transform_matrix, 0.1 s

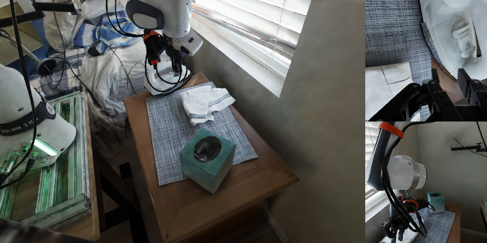R 470 153 132, 0 40 -92, 24 89 39, 31. Camera 276 -500 552, 18 66 -73, 91 -40 -13
matrix: -0.971 0.238 0.001 0.470 0.219 0.890 0.401 0.153 0.095 0.389 -0.916 0.132; gripper: 0.031

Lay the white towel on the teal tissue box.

matrix: -0.911 0.411 0.031 0.489 0.404 0.875 0.267 0.120 0.083 0.256 -0.963 0.129
